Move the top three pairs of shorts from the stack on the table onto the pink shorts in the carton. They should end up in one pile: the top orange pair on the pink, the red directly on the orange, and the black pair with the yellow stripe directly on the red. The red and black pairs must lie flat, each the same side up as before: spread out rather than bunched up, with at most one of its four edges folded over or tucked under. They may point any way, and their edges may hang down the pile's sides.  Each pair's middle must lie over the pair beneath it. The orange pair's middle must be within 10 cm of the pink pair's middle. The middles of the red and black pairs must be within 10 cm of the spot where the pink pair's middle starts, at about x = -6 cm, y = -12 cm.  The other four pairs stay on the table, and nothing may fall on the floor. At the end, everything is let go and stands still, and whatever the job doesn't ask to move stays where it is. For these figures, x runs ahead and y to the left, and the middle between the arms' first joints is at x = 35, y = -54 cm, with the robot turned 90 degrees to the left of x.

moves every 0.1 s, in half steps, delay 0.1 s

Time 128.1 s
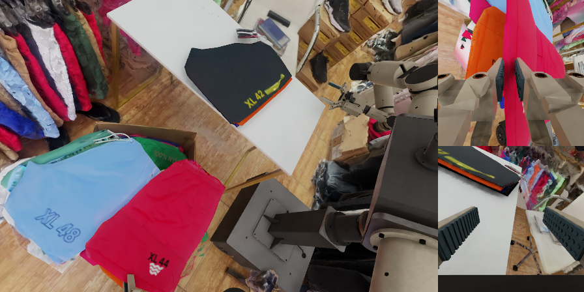C560 R694659404422533553543467584076e752630424 L513711215485563576544435562012e578654190

L500502500498502501489
L501502502500502500489
hold
hold
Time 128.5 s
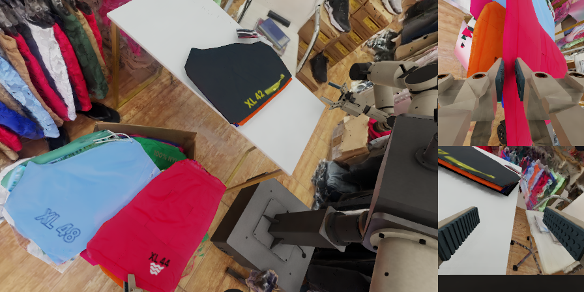C560 R694659404422533553543467584076e752630424 L514713215486564576544435562012e577654190

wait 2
L500500500500500500514
L500500500500500500512
L500500500500500500509
hold
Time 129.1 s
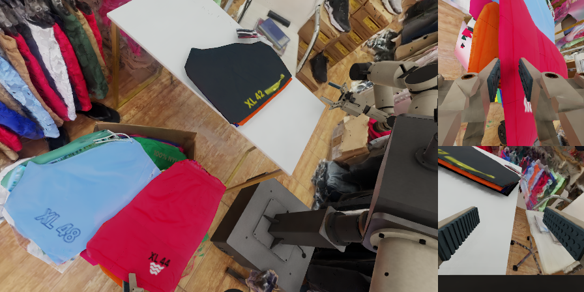C560 R694659404422533553543467584076e752630424 L514713215486564576545436562023e577654190

hold
hold
hold
hold
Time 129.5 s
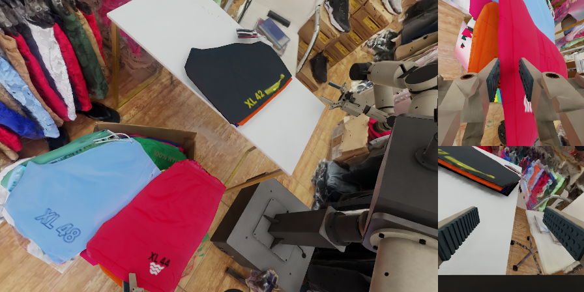C560 R694659404422533553543467584076e752630424 L514713215486564576545436562023e577654190

hold
hold
L489486488e484490501
L473458465e453468499
L472450463e448464499
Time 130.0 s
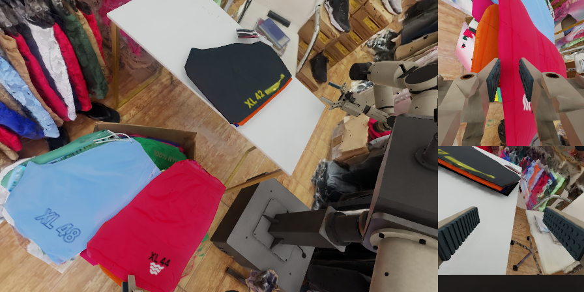C560 R694659404422533553543467584076e752630424 L513712213487564576545436562023e576653190

L484472484e477482502
L494492499
hold
hold
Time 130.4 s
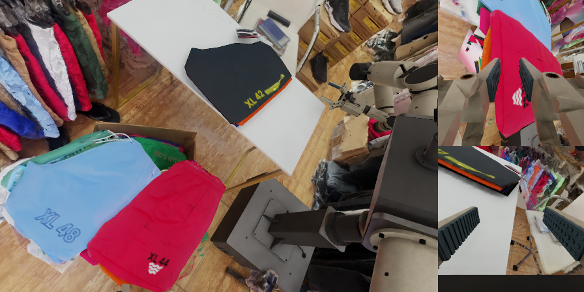C560 R694659404422533553543467584076e752630424 L510706209486564576545436562023e569648190

hold
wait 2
L497500507e501500504
L492500527499502498500e499500513
L486500556498504497500e500500524
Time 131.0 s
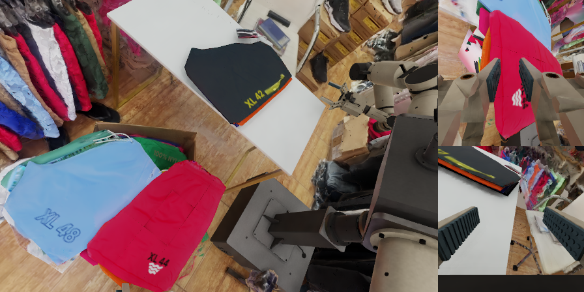C560 R694659404422533553543467584076e752630424 L509706210487564576545436562023e569648191

L481498584496506498500e499498537
L477494611496510498500e500496549
L479486639496512498500e498492557
L485478661496512501500e504490568
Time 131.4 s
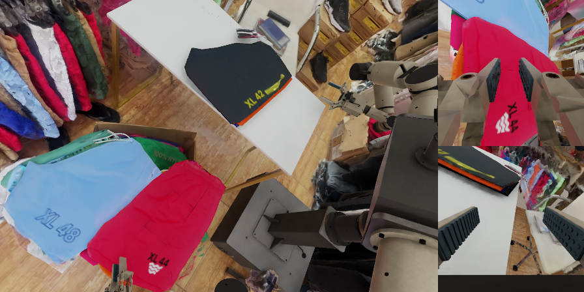C560 R694659404422533553543467584076e752630424 L505705231492566574547437562023e569647199

L493468683497512502500e507486573
L506458701499512503500e506480576
L522448711499514503500e510474578
L539436717501514504500e512470580
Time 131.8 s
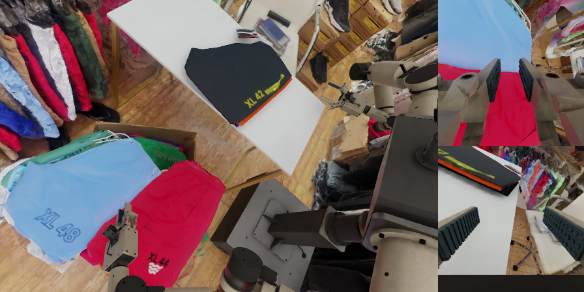C560 R694659404422533553543467584076e752630424 L504697272497567574552438559023e570643215

L556428717503514508500e520468581
L576422710503514508500e525464578
L591418697506514508500e526462572
L600418682507512507500e530464567
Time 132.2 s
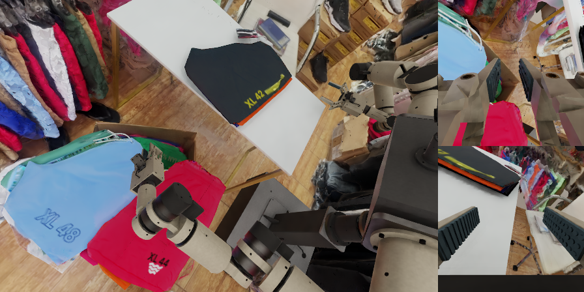C560 R694659404422533553543467584076e752630424 L517681318501566575561440552023e574636231

L604422659507512507500e531462562
L604428635507512507500e531466552
L596436611508508504500e530470543
L582448587505506504500e526476533
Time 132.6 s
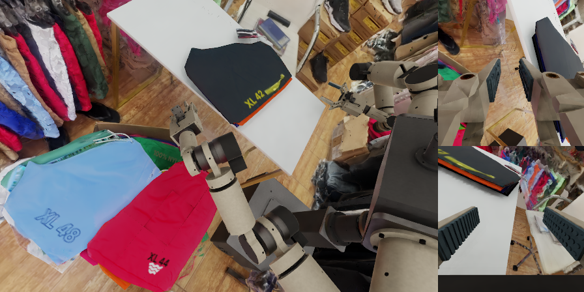C560 R694659404422533553543467584076e752630424 L539664350504561579567440543023e581629244

L561464560504506502500e517480525
L537478533e512490514
L514492512e505498504
hold
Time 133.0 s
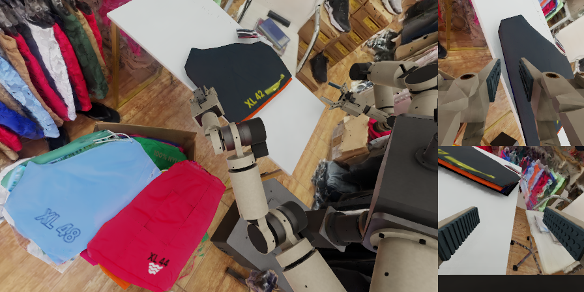C560 R694659404422533553543467584076e752630424 L550658361506559580569439540023e584625248

hold
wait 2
L507506510e501498502
L519522531501502502500e501486509
L524534542e503476515
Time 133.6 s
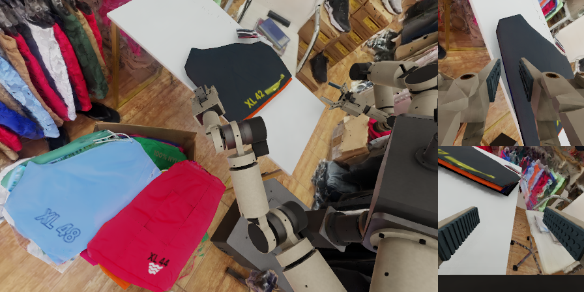C560 R694659404422533553543467584076e752630424 L551659364506559581569439539023e584624249

L513530530e502478513
L504512509e500490507
L501502502
hold
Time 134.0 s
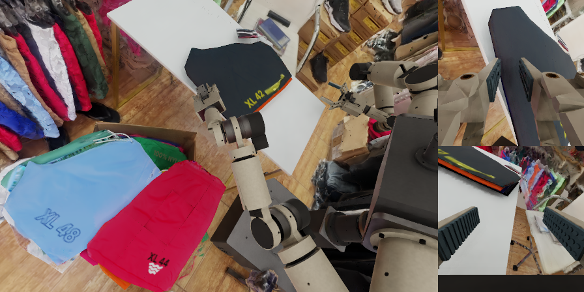C560 R694659404422533553543467584076e752630424 L553663368506559581570440539023e585621251

hold
hold
L500498500500498500477
L500500500500498500477
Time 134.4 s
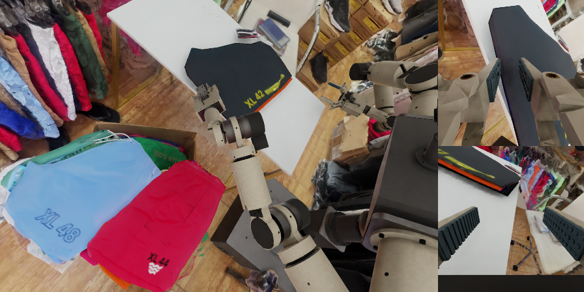C560 R694659404422533553543467584076e752630424 L553663368506559581570440539023e585621251

L500502500499500498488
L500500500500500500494
L500498500500500500494
L500502500499500498494
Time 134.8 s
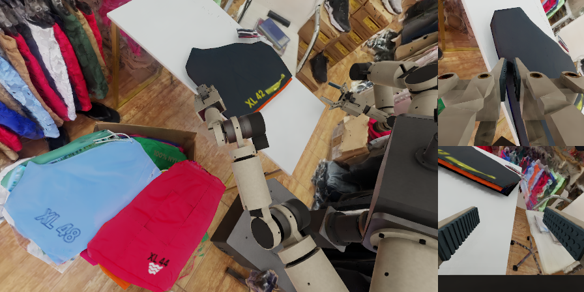C560 R694659404422533553543467584076e752630424 L553663369506559581569440539007e585621251

hold
hold
hold
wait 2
L498492494e502508496
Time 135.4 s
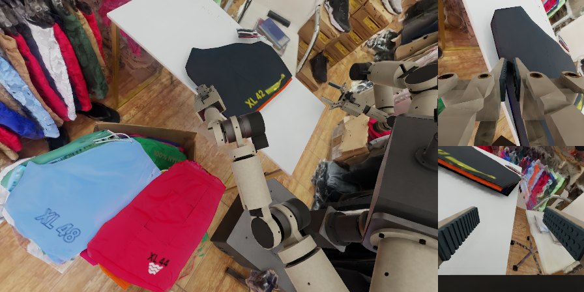C560 R694659404422533553543467584076e752630424 L553663368506559580569439539007e585621251

L491480480e504520492
L487482475e504520492
L491492487e504512495
hold
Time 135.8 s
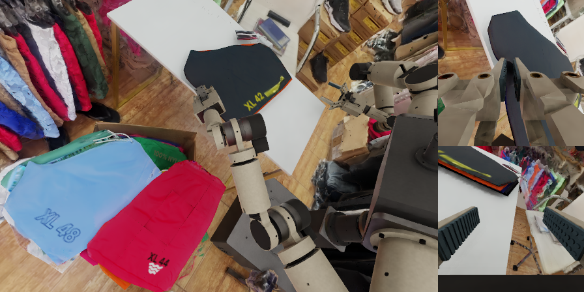C560 R694659404422533553543467584076e752630424 L552660365506559580569439539007e585623250

hold
hold
hold
L500500500501500502539
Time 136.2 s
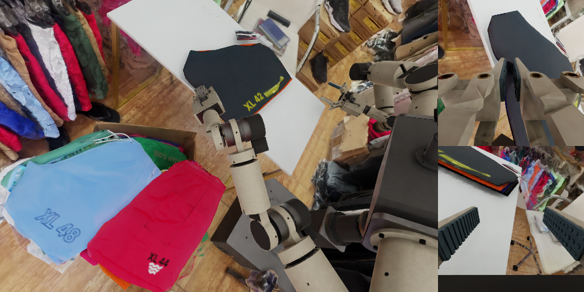C560 R694659404422533553543467584076e752630424 L551660365506559580569439539007e585624250

L500500500501500502539
L502500499500500500531
L500500500500500500512
hold
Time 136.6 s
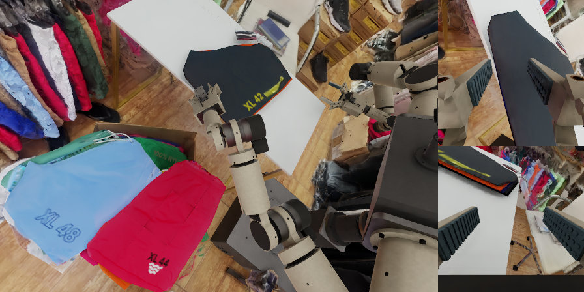C560 R694659404422533553543467584076e752630424 L551660365506559580569440539045e585624250

hold
hold
hold
hold
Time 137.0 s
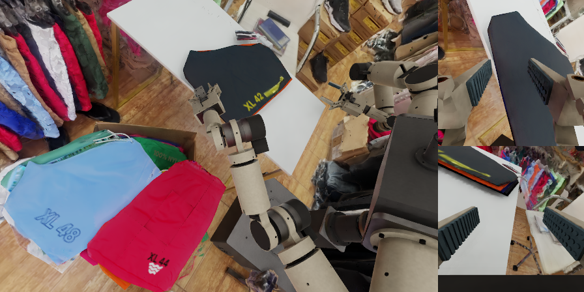C560 R694659404422533553543467584076e752630424 L551660365506559581569440539045e585624250

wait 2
L504508502503500493500e499500498
L511524505511502480500e493506493
L513536508522500468500e485510486
L507534510527494462500e483514483
L500528507524490464500e485510486
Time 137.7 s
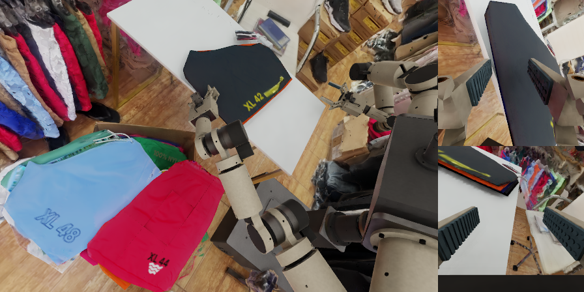C560 R694659404422533553543467584076e752630424 L554666366515547587557424531045e584626248

L498514504516492477500e490506492
L498504501506496491500e497504495
hold
hold
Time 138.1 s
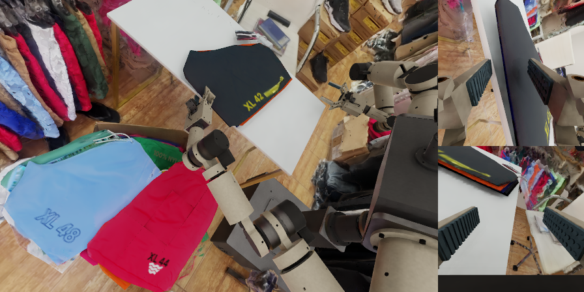C560 R694659404422533553543467584076e752630424 L554668367517536592545414526045e582627247

hold
hold
L500500500500500500460
L500500500500500500460
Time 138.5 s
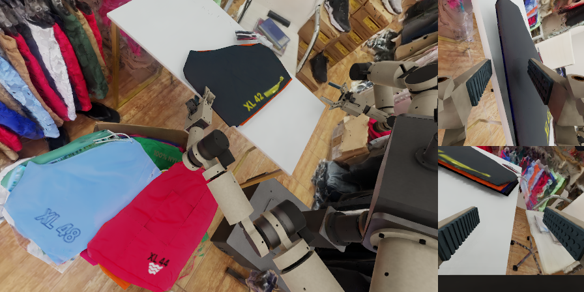C560 R694659404422533553543467584076e752630424 L554668367517536592545414526045e582627246

L500500500500500500467
L500500500500500500485
L500500500500500500485
L500500500500500500485
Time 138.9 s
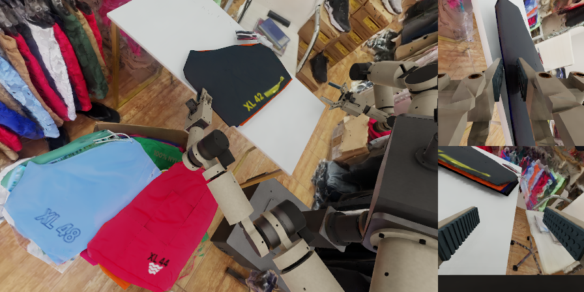C560 R694659404422533553543467584076e752630424 L554668367517536592544414526016e582627246

hold
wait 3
L511492495509498484490e502514492
L523464481530494448490e511544473
L510440462545488428487e517562461
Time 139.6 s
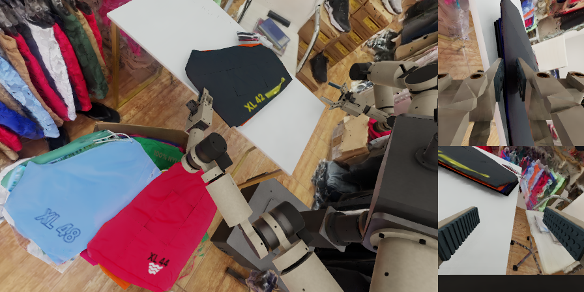C560 R694659404422533553543467584076e752630424 L556666366520528594534408520014e582630245

L486444459536488443489e517550464
L488480476516494477489e507522485
L495496496504498495489
hold
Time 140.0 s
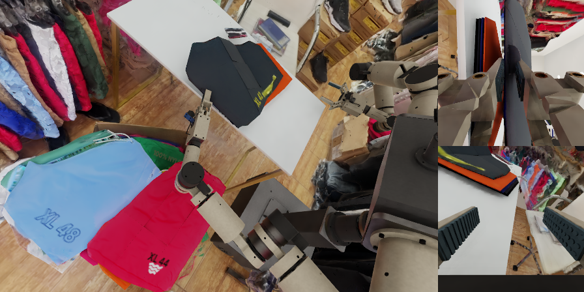C560 R694659404422533553543467584076e752630424 L555658360519502598503400502012e585638239

hold
hold
hold
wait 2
L496486501e499498503
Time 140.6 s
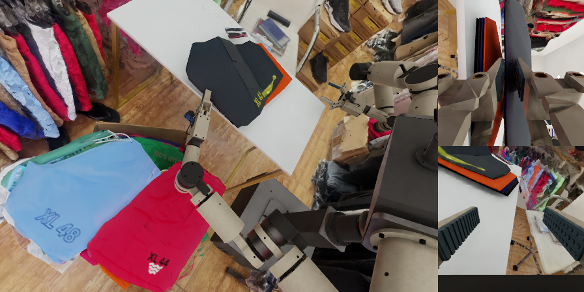C560 R694659404422533553543467584076e752630424 L555658360519502598503400502012e584638239

L483452497501504504490e492488506
L468412493501508512490e478474510
L454376486501508516490e468460513
L446354474498508518490e463452516
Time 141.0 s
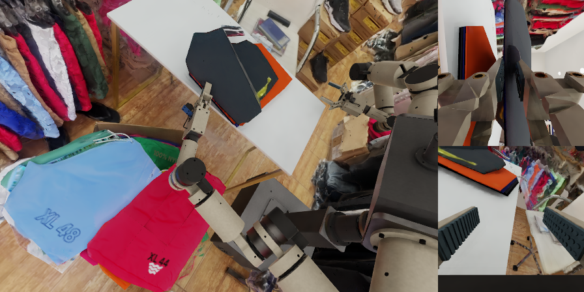C560 R694659404422533553543467584076e752630424 L550644359523503597508400501012e581633241

L440344463492504520490e461442517
L435340452489496520490e460438516
L436346442487490516490e463436513
L439354433488484514490e466434511
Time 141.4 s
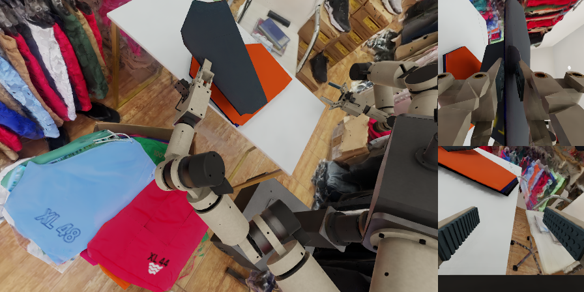C560 R694659404422533553543467584076e752630424 L537611350522513597521403508012e573621244

L445368431488480511490e472438509
L455390436492480506490e477446506
L466416448495484503490e483458504
L481450469497490502490e491474501
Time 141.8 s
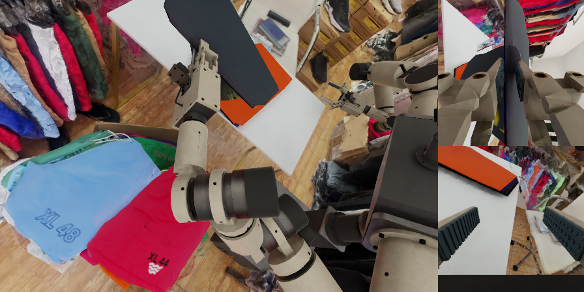C560 R694659404422533553543467584076e752630424 L527586336508522597525405520012e568610246

L492480489e497492499
hold
hold
hold
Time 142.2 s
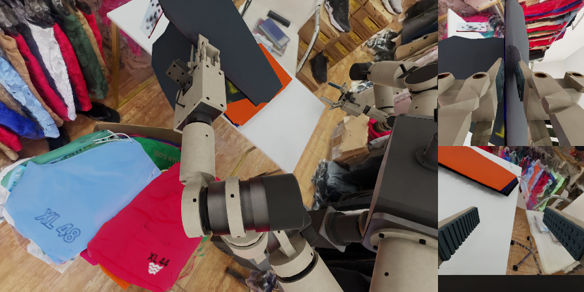C560 R694659404422533553543467584076e752630424 L525581333505523597525406521012e566607246

hold
hold
hold
hold
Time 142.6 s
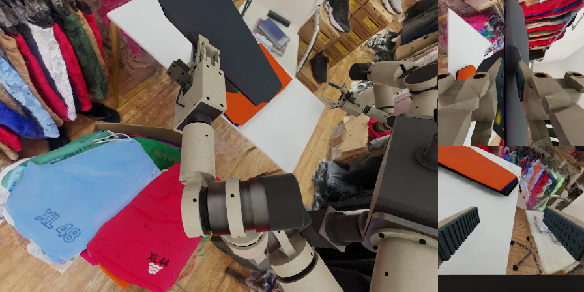C560 R694659404422533553543467584076e752630424 L525581333505523597525406521012e566607246

hold
hold
hold
hold
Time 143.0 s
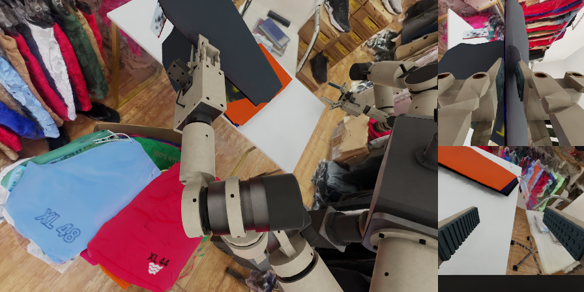C560 R694659404422533553543467584076e752630424 L525581333505523597525406521012e566607246

hold
hold
hold
hold
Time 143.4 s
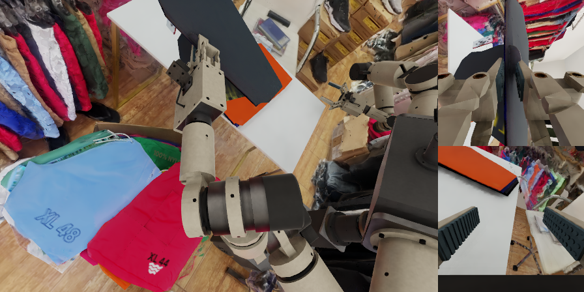C560 R694659404422533553543467584076e752630424 L525581333505523597525406521012e566607246

hold
hold
hold
hold
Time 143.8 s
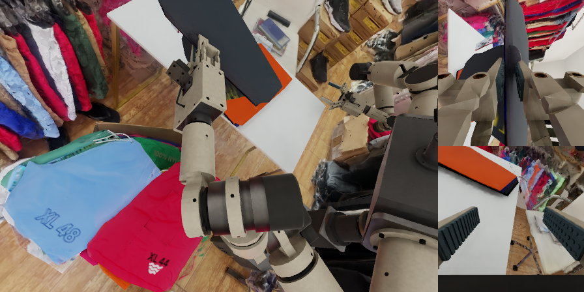C560 R694659404422533553543467584076e752630424 L525581333505523597525406521012e566607246

hold
hold
hold
L500500500500500500492
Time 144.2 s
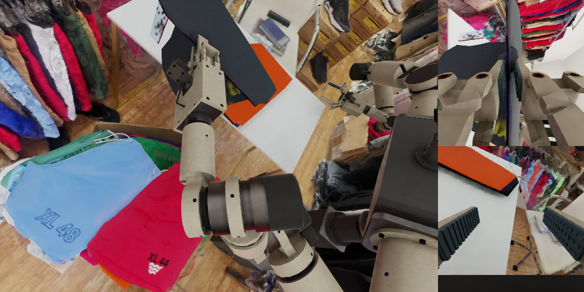C560 R694659404422533553543467584076e752630424 L525581333505523597525406521010e566607246

L500500500502500499492
L500500500502500499492
hold
hold
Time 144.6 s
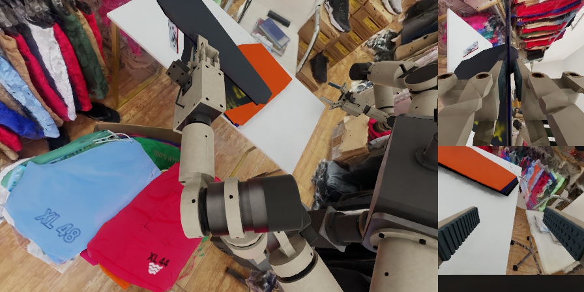C560 R694659404422533553543467584076e752630424 L525581333505523597525405521009e566607246

hold
hold
hold
hold
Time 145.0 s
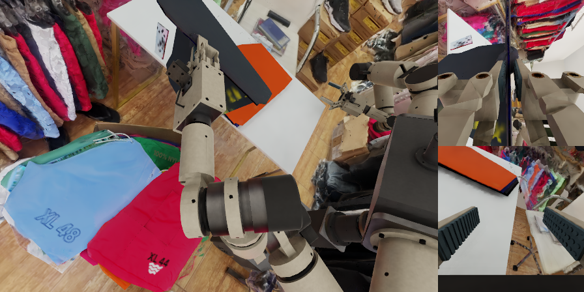C560 R694659404422533553543467584076e752630424 L525581333505523597525405521009e566607246

hold
hold
L503508498e503506501
L515528490502504499492e510524500
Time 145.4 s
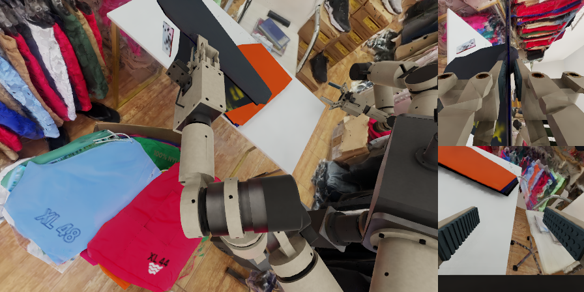C560 R694659404422533553543467584076e752630424 L525582333505522597525405521009e567608246

L526554477503508498492e520546498
L536576465503508498492e531566496
L546596451504508495492e545582491
L553612436505508494492e557590487
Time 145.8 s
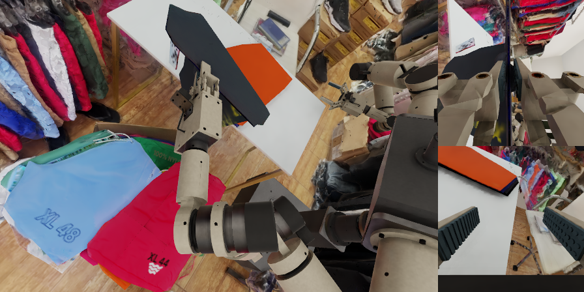C560 R694659404422533553543467584076e752630424 L530592328510521597525405518009e571617246

L558622423507506495492e568592482
L563626412505504497492e578590475
L567626404e584584471
L571620402502496499492e588574468
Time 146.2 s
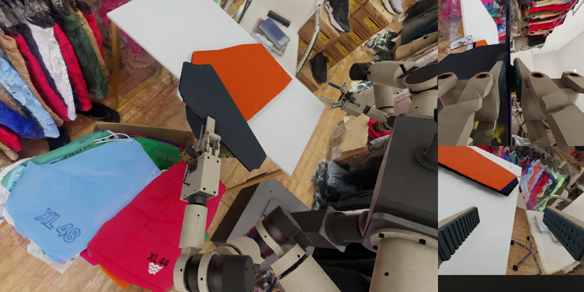C560 R694659404422533553543467584076e752630424 L545621309515516597523403512009e588638241

L573608405499494498492e590562469
L572596411496494498492e579548470
L562576425496496501492e567534473
L548554442496496501492e548524479
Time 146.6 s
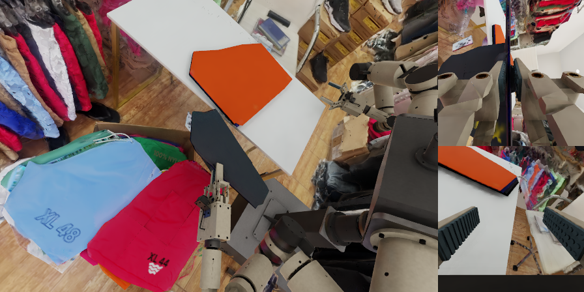C560 R694659404422533553543467584076e752630424 L560643289512517598522403514009e605650235

L528532466e530512487
L511512488e511504495
hold
hold
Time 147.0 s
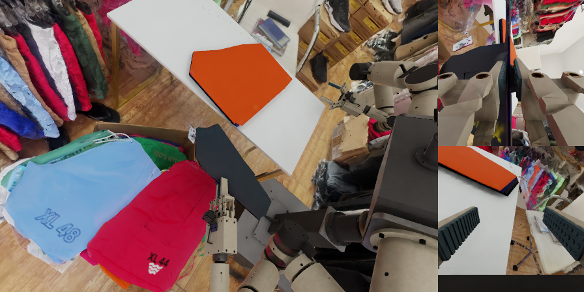C560 R694659404422533553543467584076e752630424 L565648283510519598522404516009e611653232

hold
hold
L488502486498498501492e489504491
L457502449495492503492e466516465
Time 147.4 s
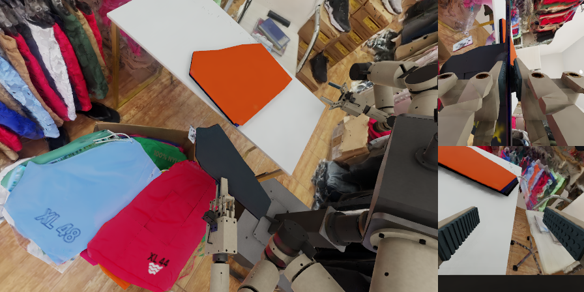C560 R694659404422533553543467584076e752630424 L565648283510519598522404516009e609654231

L426500408493484507492e440524432
L416496378491480511492e429526408
L424490373488480511492e432520399
L441486390488484511492e444510410
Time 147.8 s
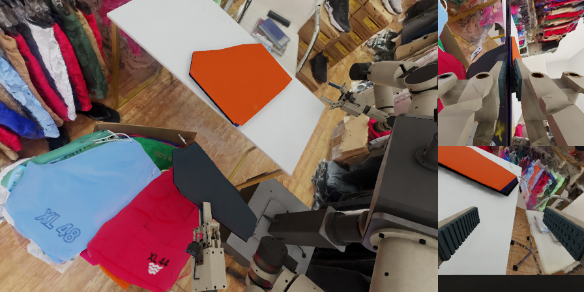C560 R694659404422533553543467584076e752630424 L550647262498524597525406524009e599658218

L465488429493492507492e463504440
L486496473e486500476
L497500495
hold
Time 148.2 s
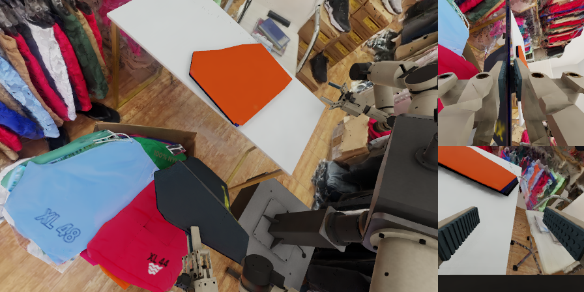C560 R694659404422533553543467584076e752630424 L544646250492528596528409530009e592659206

hold
hold
hold
hold
